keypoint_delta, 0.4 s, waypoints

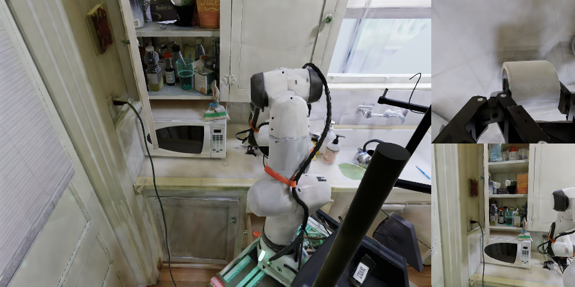R 315 904 1041, 14 97 22, -36 -15 92, 50. Camera 940, 0 62 78, 100 0 0

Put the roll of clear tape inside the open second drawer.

R496483483486494533515507460
